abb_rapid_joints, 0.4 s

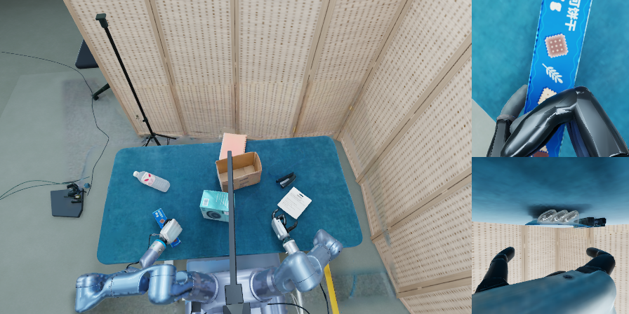R joints 27 -103 -26 -83 -72 104 -110, 331 -276 79, 73 -61 -31, 65 76 0, 99, tips 10 72 135, 5 156 140, -8 83 87, -26 81 81, -40 82 67. L joints -1 -70 -18 -105 105 43 75, 290 321 72, 19 32 -93, 69 -72 -11, 41, tips 16 97 112, 33 130 134, 33 87 88, 41 86 64, 54 83 52. Camera -134 -13 1383, 54 -1 -84, -4 -100 -1
T_ROB_R: MoveAbsJ [27.2,-103.2,-26.2,-82.5,-72.3,104.4,-109.8], vmax, fine, tool0;
T_ROB_R: g_MoveTo 99.0;
T_ROB_R: Set_thumb [9.7,71.7,135.5];
T_ROB_R: Set_index [4.6,155.8,140.3];
T_ROB_R: Set_middle [-8.5,82.6,87.2];
T_ROB_R: Set_ring [-25.8,81.1,81.4];
T_ROB_R: Set_little [-40.5,82.2,66.5];
T_ROB_L: MoveAbsJ [-0.6,-70.3,-18.3,-104.9,104.6,42.6,75.2], vmax, fine, tool0;
T_ROB_L: g_MoveTo 41.2;
T_ROB_L: Set_thumb [15.7,96.8,112.0];
T_ROB_L: Set_index [33.4,129.6,134.5];
T_ROB_L: Set_middle [33.4,86.7,87.8];
T_ROB_L: Set_ring [40.6,85.7,63.8];
T_ROB_L: Set_little [54.0,82.5,51.5];

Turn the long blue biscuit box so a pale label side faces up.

T_ROB_R: g_MoveTo 103.3;
T_ROB_R: Set_thumb [9.6,72.5,135.1];
T_ROB_R: Set_index [4.5,154.9,140.5];
T_ROB_L: MoveAbsJ [17.0,-88.5,-23.4,-112.6,80.5,46.7,109.2], vmax, fine, tool0;
T_ROB_L: g_MoveTo 20.4;
